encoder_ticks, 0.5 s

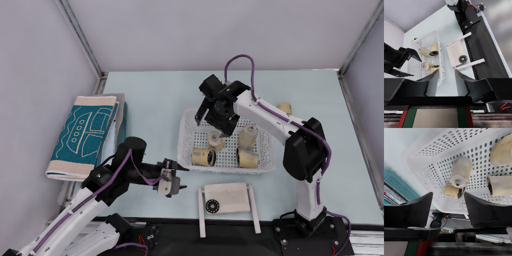R joints 37 113 103 -60 5 67, 342 -21 141, 33 13 -94, -45 -85 -27, 86. L joints -39 47 45 -36 47 57, 124 77 220, -3 -91 -42, -88 22 -41, 45. Camera -171 24 959, 54 3 -84, -5 -100 -6
2472,3337,3215,1365,2109,2808,86,1607,2580,2557,1637,2580,2691,45

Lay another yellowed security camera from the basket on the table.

2489,3490,3438,1157,2184,2754,86,1607,2580,2557,1637,2580,2692,45
